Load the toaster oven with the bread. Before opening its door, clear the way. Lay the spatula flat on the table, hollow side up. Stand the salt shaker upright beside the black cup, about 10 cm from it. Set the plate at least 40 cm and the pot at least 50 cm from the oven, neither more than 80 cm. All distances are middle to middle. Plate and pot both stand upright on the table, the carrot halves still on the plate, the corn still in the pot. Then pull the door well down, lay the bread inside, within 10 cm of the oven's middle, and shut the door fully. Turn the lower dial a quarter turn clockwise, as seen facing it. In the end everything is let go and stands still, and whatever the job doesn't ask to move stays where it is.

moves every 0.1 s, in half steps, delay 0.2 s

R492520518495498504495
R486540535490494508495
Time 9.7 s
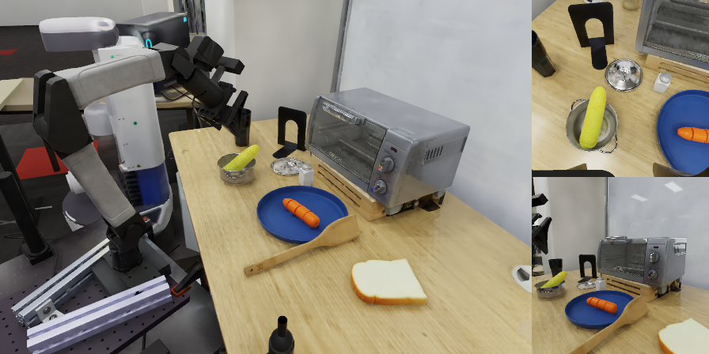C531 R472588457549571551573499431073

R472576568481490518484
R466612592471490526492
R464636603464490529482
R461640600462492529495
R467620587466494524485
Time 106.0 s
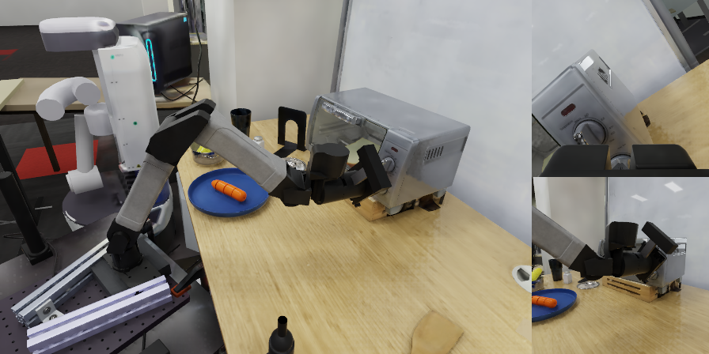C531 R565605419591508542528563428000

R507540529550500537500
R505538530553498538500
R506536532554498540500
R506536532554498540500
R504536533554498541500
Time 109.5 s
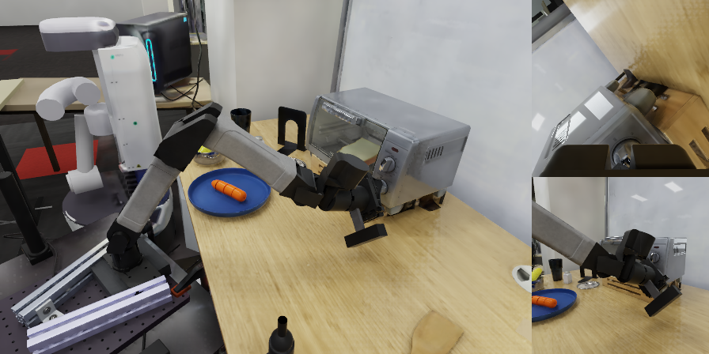C531 R567607422582535545446573541000

R488510496
R477498491
R468486484497498503514
R460476479494498502505
R454482481475492486512
R456492485458486469500
R463490482442484449521
R468502482433482442511
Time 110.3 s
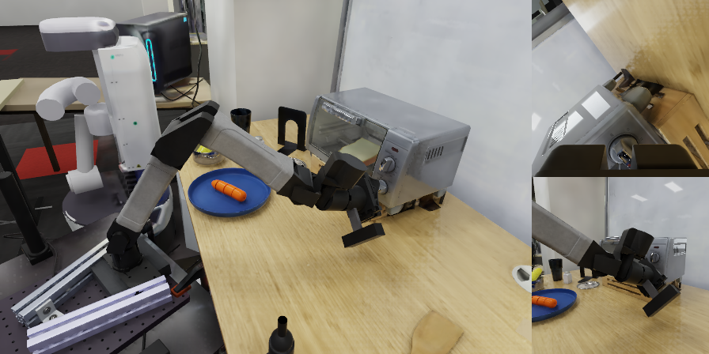C531 R564606422582535546446576537007

R480478480433480429515
R490456478432480421507
R500436477442484421510
R503430475453488428500
R504430477470492443500
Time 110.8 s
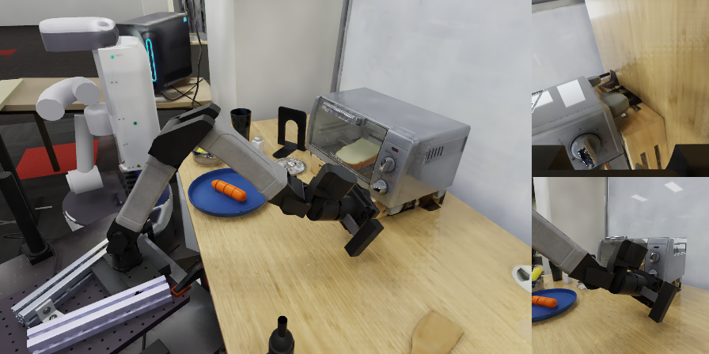C531 R558617422581536546459591501033

R505428479480496454500
R505430479490500461500
R503434480494500466500
R503434480495502470500
R503436480495502470500
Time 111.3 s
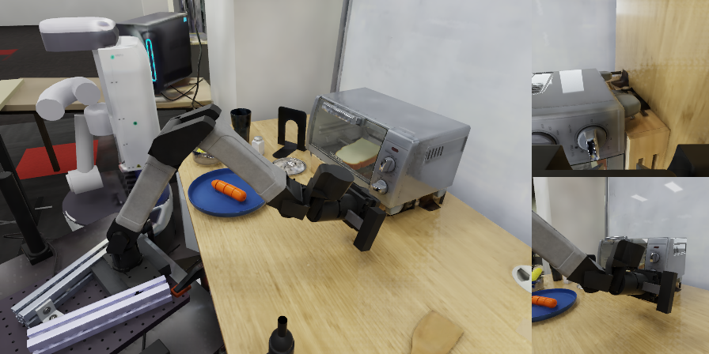C531 R558616422584530546474595486035

R504436481496502474500
R504436488497502475500
R503436497498500477500
R501444504499498481500
R501458504499498487500
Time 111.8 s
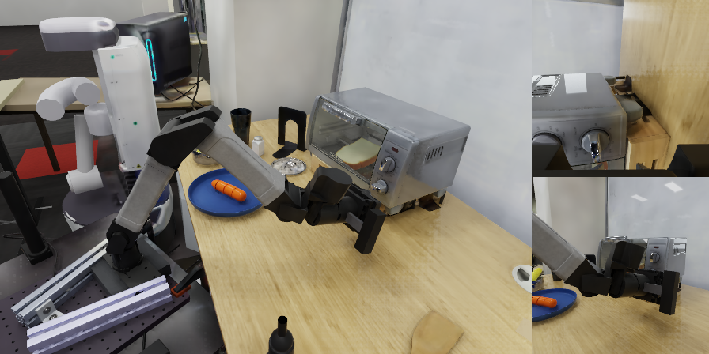C531 R558615419586526545479597485035

R501482502500500494500
hold
R501510502
R501512502
R501510502
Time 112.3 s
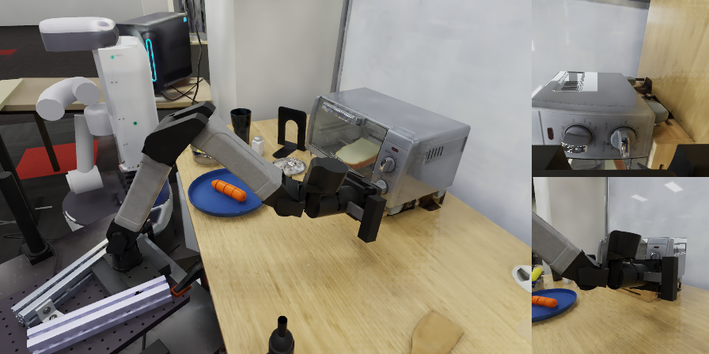C531 R558607419587518545488598484035

R501510502
R501510502
R500510500
R500510500
R500510500
R500510500
R501510497
R501510497
R502510499
R510512505
R521514511
R531516514499500503495
R542516520498500501495
R545518522498500501494
R540516521
R529516515
R523512509
R519510504
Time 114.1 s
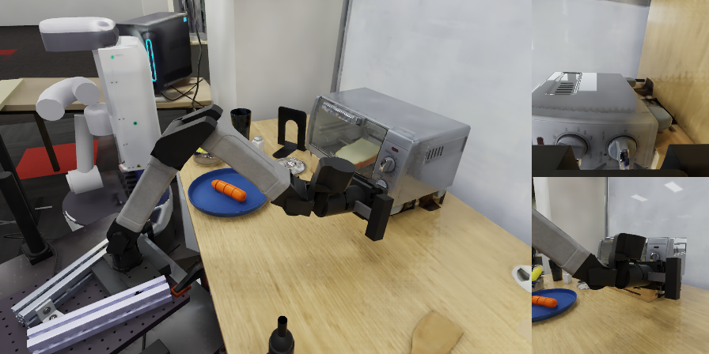C531 R563609422587519546488598484028

R519508504
R517508504
R517510504
R513512506500500500473
R507508506500500500473
R503502503500500500486
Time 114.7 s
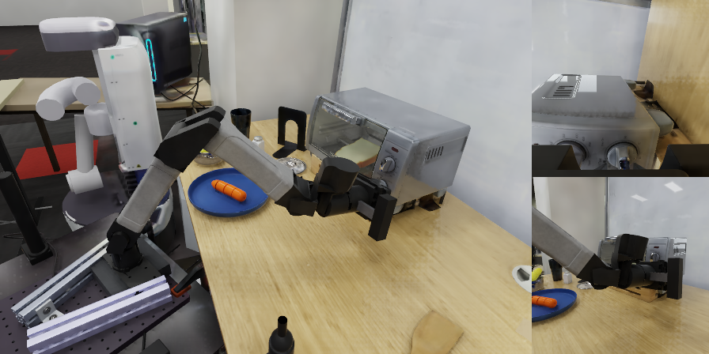C531 R565609422587519545488598484021

R503502503500500500490
R503502503500500500490
R503502503500500500490
R503502503
R503502503
R503502503
R503502503
R503502503
R503502503
R503502503
R503502503
R501502502
R497502499503500503490
R496502501512502510490
R496502501520504518490
R496502501526506524490
R496502501532506528490
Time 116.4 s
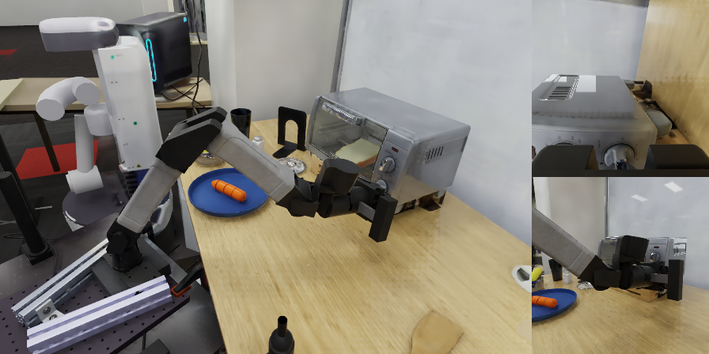C531 R565610422587519545486598485011

R496502501534506532490
R496500501534508534490
R496502500534508534490
R496502501534508534490
R496502501535510536490
